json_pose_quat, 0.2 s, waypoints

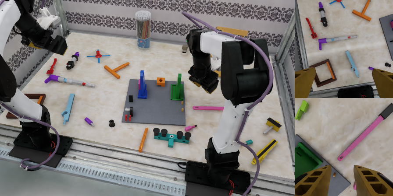R 302 -226 114, 24 -18 -95, -59 -81 1, 36. L 232 333 249, 41 -7 -91, -17 -98 0, 92. Camera -433 -181 755, 69 17 -70, 23 -97 -1
{"right": {"position": [0.302, -0.226, 0.114], "rotation": [0.050, 0.940, -0.306, 0.142], "gripper": 0.036}, "left": {"position": [0.232, 0.333, 0.249], "rotation": [0.019, 0.973, -0.085, 0.215], "gripper": 0.092}}

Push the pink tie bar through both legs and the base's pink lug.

{"right": {"position": [0.292, -0.256, 0.099], "rotation": [0.057, 0.923, -0.380, 0.025], "gripper": 0.035}, "left": {"position": [0.232, 0.332, 0.249], "rotation": [0.020, 0.973, -0.085, 0.215], "gripper": 0.093}}
